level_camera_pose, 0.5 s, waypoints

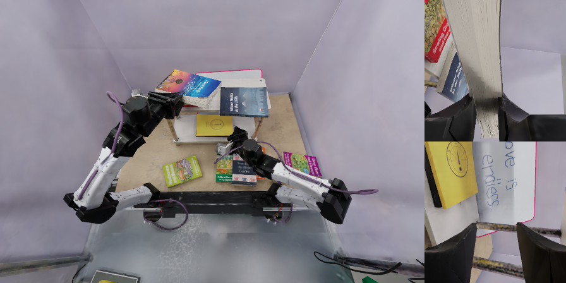R 104 720 453, -49 26 83, 6 -94 33, 48. L -117 467 451, 36 15 92, 2 -99 15, 23. Camera 952, -1 87 49, 100 1 0
R526680363451526583506406533048 L471617363536515592502401515023

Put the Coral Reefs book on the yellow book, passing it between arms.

R528671358427515567503403526055 L480621347576515563508401514000
